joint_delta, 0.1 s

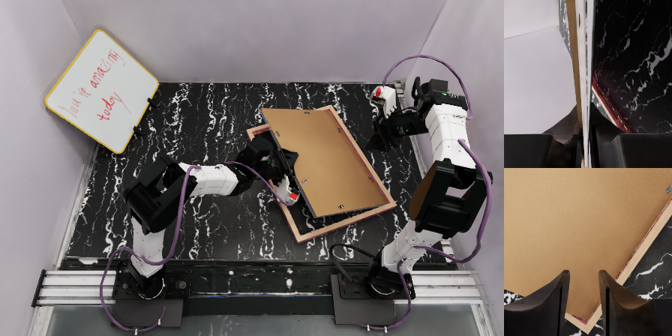R joints -16 99 88 -67 -46 -59, 359 -304 188, 34 64 -69, 79 -59 -16, 30. L joints -46 110 60 23 23 102, 349 -97 118, 30 -86 -41, -15 39 -91, 5. Camera -189 33 957, 51 0 -86, 0 -100 0

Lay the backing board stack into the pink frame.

R549568497616708701470 L513540430658530493495
